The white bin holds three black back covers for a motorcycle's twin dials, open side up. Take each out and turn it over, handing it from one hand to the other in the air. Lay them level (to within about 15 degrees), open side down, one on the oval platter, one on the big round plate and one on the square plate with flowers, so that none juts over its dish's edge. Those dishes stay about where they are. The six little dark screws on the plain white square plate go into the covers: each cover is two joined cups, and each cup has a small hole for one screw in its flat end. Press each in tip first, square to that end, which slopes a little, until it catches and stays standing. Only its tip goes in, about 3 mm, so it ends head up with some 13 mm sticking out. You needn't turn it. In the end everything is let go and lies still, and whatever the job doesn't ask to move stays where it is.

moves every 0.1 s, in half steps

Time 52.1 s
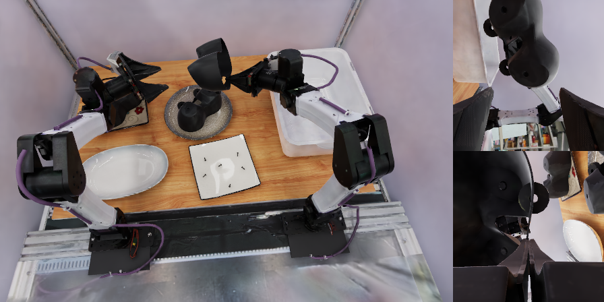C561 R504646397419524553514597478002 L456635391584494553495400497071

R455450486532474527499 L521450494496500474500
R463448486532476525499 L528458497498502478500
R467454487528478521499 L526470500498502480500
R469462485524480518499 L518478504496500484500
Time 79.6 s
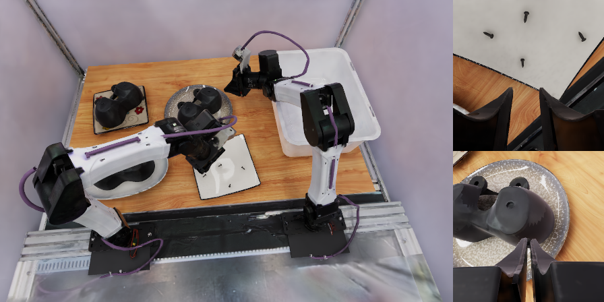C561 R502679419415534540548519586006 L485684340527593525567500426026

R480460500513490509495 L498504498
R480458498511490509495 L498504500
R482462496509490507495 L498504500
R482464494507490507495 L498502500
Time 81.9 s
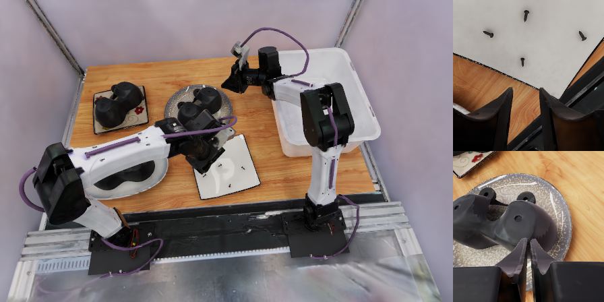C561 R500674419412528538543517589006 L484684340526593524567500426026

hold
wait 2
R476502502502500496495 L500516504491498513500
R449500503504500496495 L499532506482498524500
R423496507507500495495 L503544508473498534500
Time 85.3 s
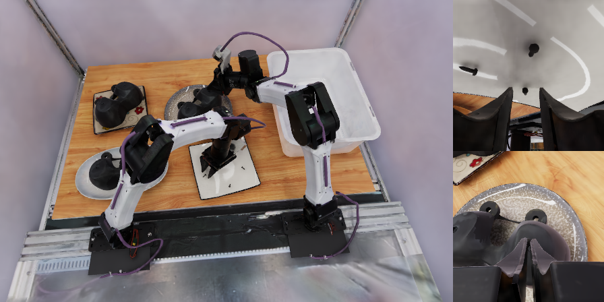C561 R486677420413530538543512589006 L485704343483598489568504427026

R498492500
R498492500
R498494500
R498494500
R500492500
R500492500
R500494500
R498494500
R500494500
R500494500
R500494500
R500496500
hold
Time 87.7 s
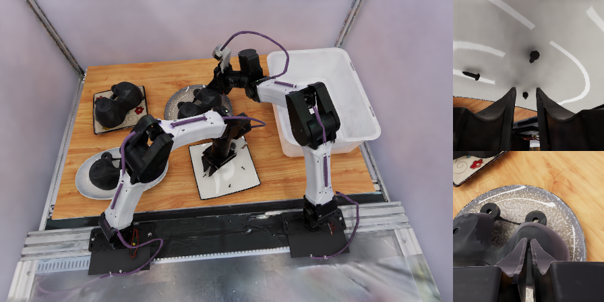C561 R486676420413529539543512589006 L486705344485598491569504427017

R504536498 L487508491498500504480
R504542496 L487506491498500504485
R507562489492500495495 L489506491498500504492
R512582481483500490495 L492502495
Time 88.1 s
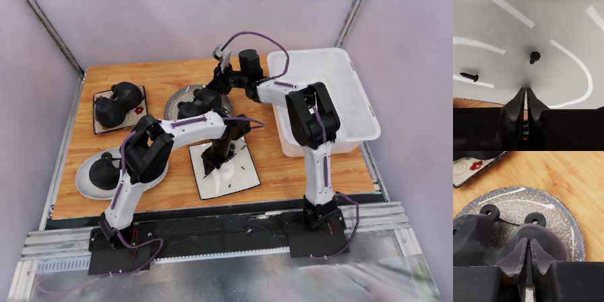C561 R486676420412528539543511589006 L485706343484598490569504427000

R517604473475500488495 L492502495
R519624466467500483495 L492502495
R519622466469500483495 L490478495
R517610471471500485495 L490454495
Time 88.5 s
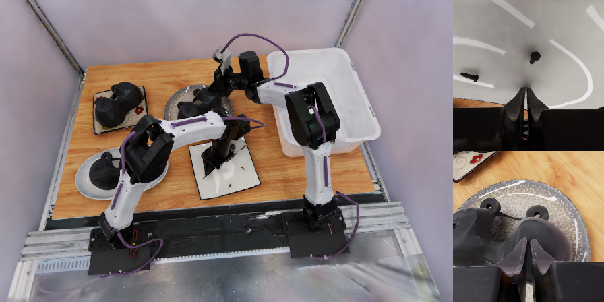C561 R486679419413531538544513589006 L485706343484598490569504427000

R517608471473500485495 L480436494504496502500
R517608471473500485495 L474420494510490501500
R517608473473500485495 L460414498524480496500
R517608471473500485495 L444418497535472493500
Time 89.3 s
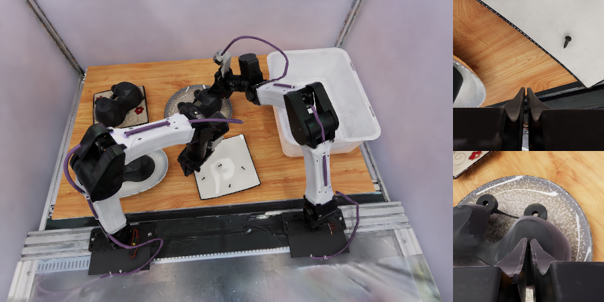C561 R486681419413531537543514589006 L468692337484599505583516446000

R514584475475502488495 L436458514555458493500
R515586473475502488495 L436456516555456493500
R514586475475502486495 L434456516555456495500
R514584475475502486495 L432456518555456495500
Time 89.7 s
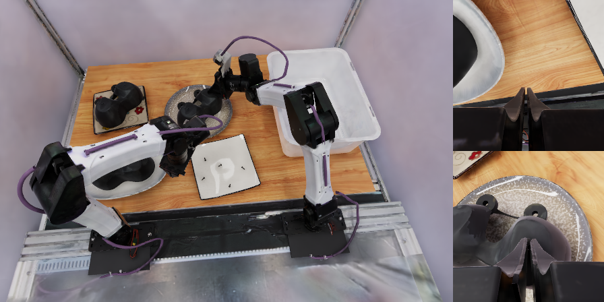C561 R486681419413531537543514589006 L457687335483596522592523467000

R515586473475502486495 L428458515555456497500
R514584475475502486495 L426456513555454497500
R516586475475502486495 L424456513555454497500
R516584475475502486495 L424456513555454497500
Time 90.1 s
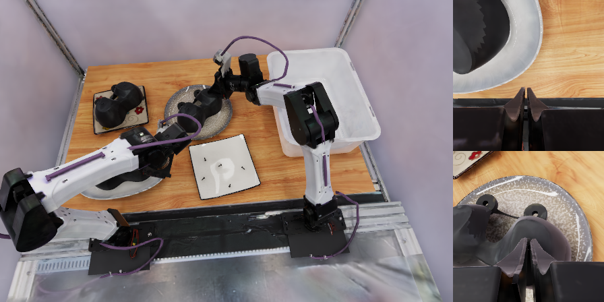C561 R486681419413531537543514589006 L447683334480590539596525491000

R514586475475502486495 L421456511554454499500
R514586475475502488495 L417454508552454501500
R515584473475502488495 L413454506552454503500
R514584475475502486495 L409454503550452503500
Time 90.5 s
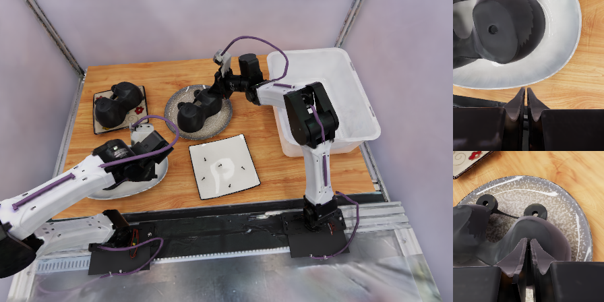C561 R486681419413531537543514589006 L436678333473581553596521516000

R514584475475502486495 L407454501550452503500
R514584475475502486495 L405454501550452505500
R516586475475502486495 L406454499550454505500
R514586475475502486495 L406454499550454507500
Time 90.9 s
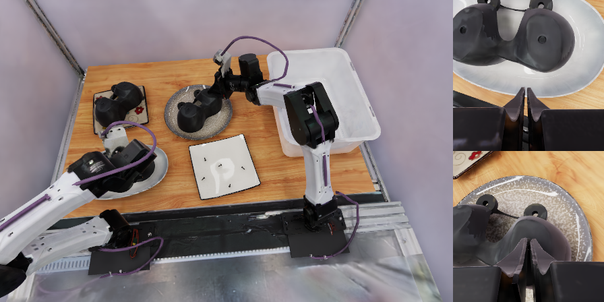C561 R486681419413531537543514589006 L425674332463570561591513540000

R514586475475502486495 L406452497550454507500
R514584475475502488495 L406450497550454507500
R514586475475502486495 L430460499537466508500
R514586475475502486495 L434462500533468509500
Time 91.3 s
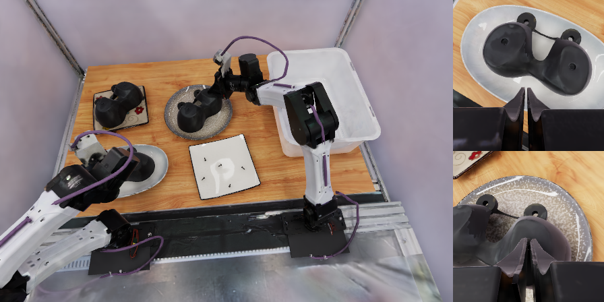C561 R486681419413531537543514589006 L414669331453558566582501558000

R514584475475502486495 L442462501531472509500
R514586475475502486495 L442466501529472509500
R516586475475502486495 L454468502526478506500
R514584475475502486495 L467480507522484506500
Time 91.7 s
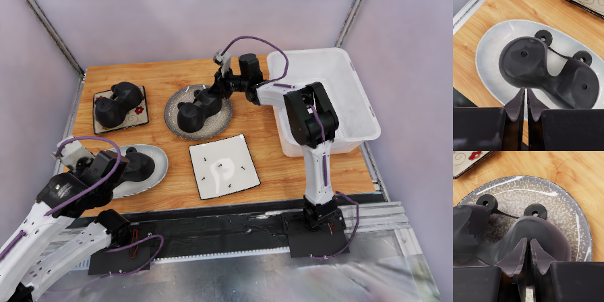C561 R486681419413531537543514589006 L407667329445552565574494567000

R514586475475502486495 L477490512515490507500
R515586473475502488495 L481498512513494509500
R516586475475502488495 L483496514513494509500
R516584475475502486495 L487494515513496507500
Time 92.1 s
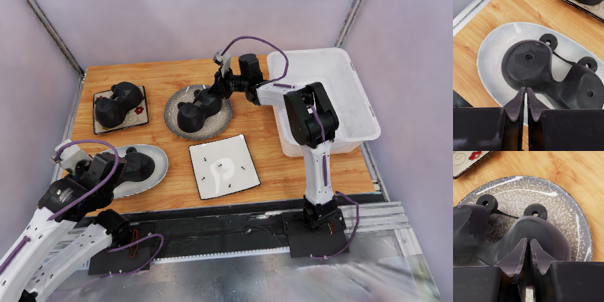C561 R486681419413531537543514589006 L405670330442550564572493569000

R515586473475502486495 L487494515513496507500
R515586473475502486495 L487494515513496507500
R514584475475502486495 L489488513511496507500
R516584475475502486495 L491484513509498507500
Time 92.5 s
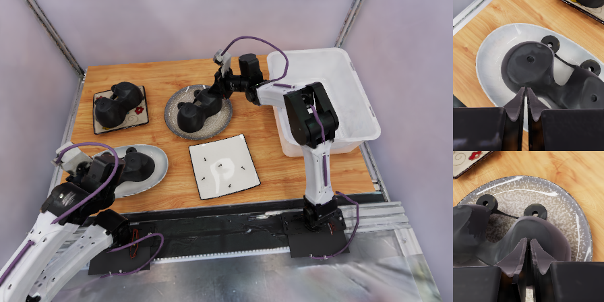C561 R486681419413531537543514589006 L404672330441548565571492570000

R516586475475502486495 L493480511507498507500
R514586475475502486495 L493480509507498507500
R515584473475502486495 L495482508507498507500
R514584475475502486495 L495482508507498507500
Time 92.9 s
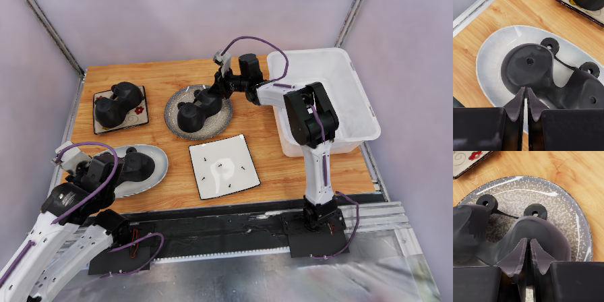C561 R486681419413531537543514589006 L404671330440547565570492571000

R516584475475502486495 L495484508505498507500
R516586475475502486495 L495486506506498505500
R514586475475502486495 L497490506
R515586473475502486495 L500492504
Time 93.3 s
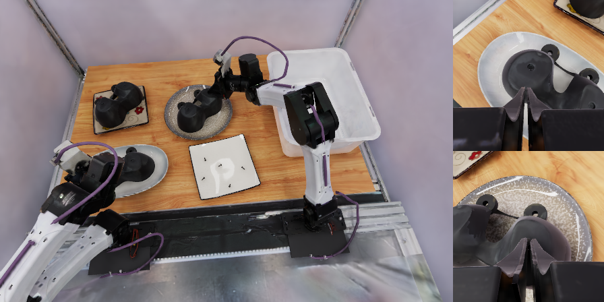C561 R486681419413531537543514589006 L403670331438545565569491571000

R515586473475502486495 L502494502
R516586475475502486495
R516586475475502486495
R516586475475502486495
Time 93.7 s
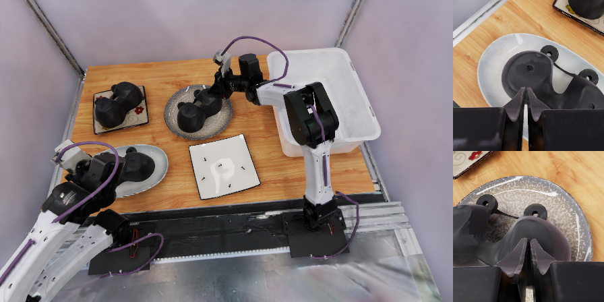C561 R486681419413531537543514589006 L403670332438544565570492571000

R515584473475502486495
R515584473475502486495
R510558483483502490514 L528502503492514499514
R507530491492500495510 L554508505484528498506
R502504500500500500524 L578514507478538500506
R497480510508502503515 L580520504474540500500
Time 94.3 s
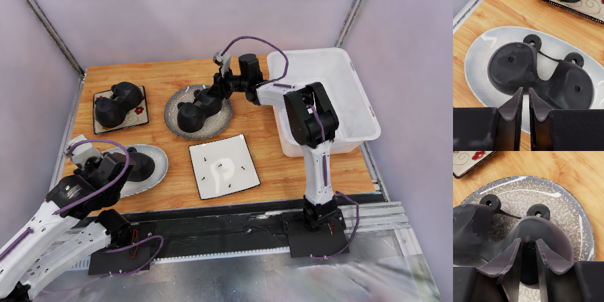C561 R486681418412530536542514590024 L411670333449548571581498559004

R497466514512502505512 L580524500474538500500
R495452516515502507500 L581524498472538495500
R497448516514502505500 L585524498470540495505
R498442516510502503500 L589526498468542495505
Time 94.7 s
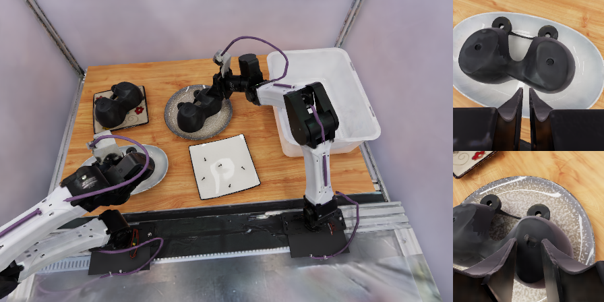C561 R486681418412531536542514590030 L423672334462556574591507542005

R509424513510502503500 L592524501468546495505
R521408510510502501500 L598524503468548495500
R542404502511502493500 L600522503469550493500
R560398498514500483500 L604520504469552493500
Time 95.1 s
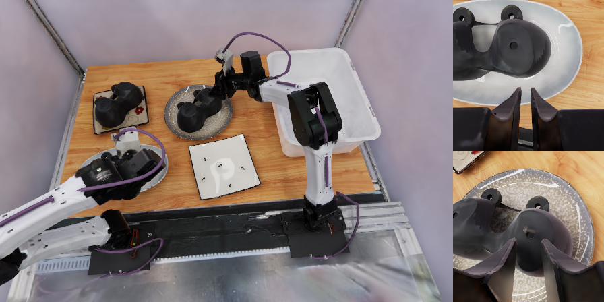C561 R490679417414536535544517588030 L435675335475566571597513521008

R573402491515498473500 L606520504469554493505
R580414483514496463500 L608518504471554493505
R587432476510496457500 L610516504471556491506
R591448470507496452500 L610514502471556491500
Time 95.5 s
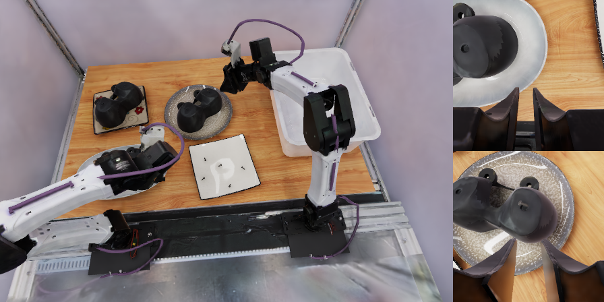C561 R501671414421550535545509589030 L448678336489576564599517497013

R568460478507496465500 L610514502471556491500
R543466488508496479500 L612514501469556491500
R520466496511496491500 L612512501469558491505
R506460505514498497500 L611512498469558489505
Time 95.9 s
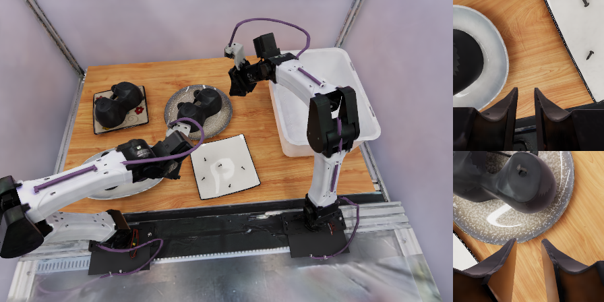C561 R508672410427561531545508589030 L461681338502585553595515473017

R501452512518498502500 L605510498471556489505
R498448516518498502500 L593508495475550490500
R497450516518498504500 L581506496477544490500
R497456514516500503500 L559502494483532488500
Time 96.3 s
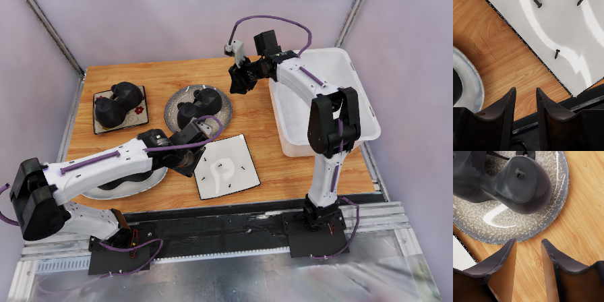C561 R508668411427560533544503590030 L472683339511590541588511453020

R497474508510500503500 L549500493485528489500
R497492506 L543498492487524489500
R497504508 L543496494489522491500
R497508508 L541498494489520491500
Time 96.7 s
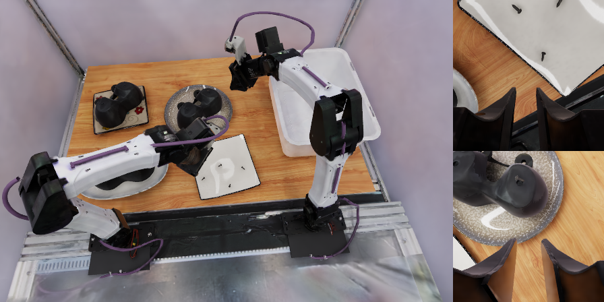C561 R508665412427558535544501590030 L476683339515592537584508446020

R497508506 L537500493489520491500
R498510504 L535500491489518491500
R498510502 L535500491489518491500
R500512500 L533498493491516491500
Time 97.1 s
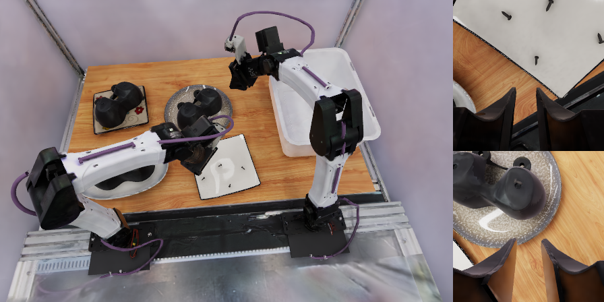C561 R508664412427557536544499590030 L480684339517593533580506441020

R500512500 L527496492491514491500
R500512500 L521496492493512491500
R500512498 L517494490493510491500
R500512500 L513496489495508493500
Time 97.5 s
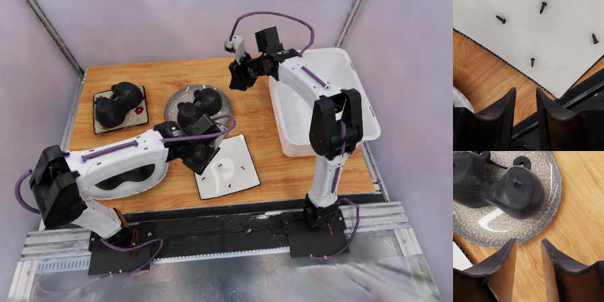C561 R508665412427558536544500590030 L481684339518593531579505439020

R500506498 L513496491495506493500
R500504498 L513496491495506493500
L511496493495506493500
L509496495496504496500
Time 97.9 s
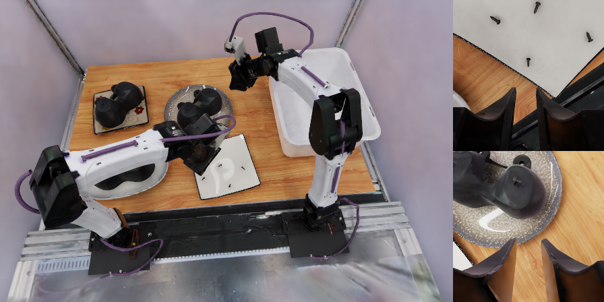C561 R508665412427558536544500590030 L482684338521594529577502437020

L504498496
hold
hold
hold
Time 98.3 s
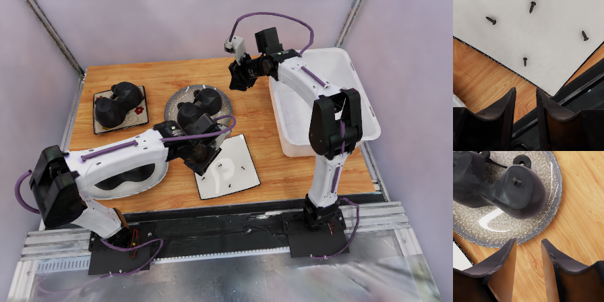C561 R508665412427558536544500590030 L483684338522594528577501436020

hold
L500514504491500509500
L501530506480500520500
L501546506469500529500
L494556499462500537500
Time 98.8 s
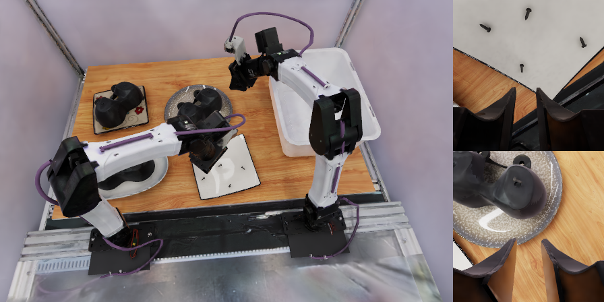C561 R508665412427558536544500590030 L486687340515597520576502435020

L482556494458498540500
L476550494458498540500
L476546494458498540500
L473544489460500538500
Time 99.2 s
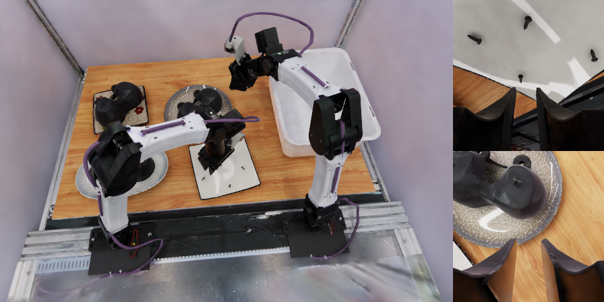C561 R508665412427558536544500590030 L488696342499600504576503435020

L471530485467500531500
L468522481474500524500
L468514481480498518500
L473512485485498515500
